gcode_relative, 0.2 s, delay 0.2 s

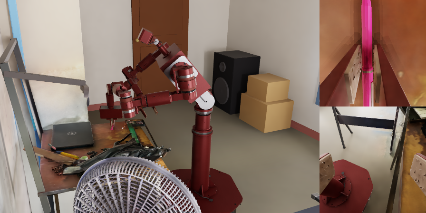R 358 65 113, -40 73 -56, 89 44 -6, 74. L 607 11 23, -2 -25 -97, -100 7 0, 10. Base. Head 0 63. Camera 482 2013 876, -9 -94 -34, -100 9 0

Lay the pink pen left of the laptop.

T2 G91 G1 X-0.5 Y-0.6 Z11.5 A0.0 B0.0 C0.0 S0.0
